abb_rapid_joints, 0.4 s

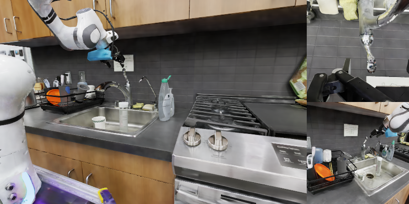R joints 3 -14 1 -141 3 173 -3, 611 40 295, 71 5 -70, -7 100 -1, 89. Camera -201 -531 275, 91 37 -21, 37 -93 -1
MoveAbsJ [2.7,-14.4,1.3,-140.8,2.8,172.9,-3.3], vmax, fine, tool0;
g_MoveTo 89.0;

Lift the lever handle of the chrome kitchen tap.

Stop;
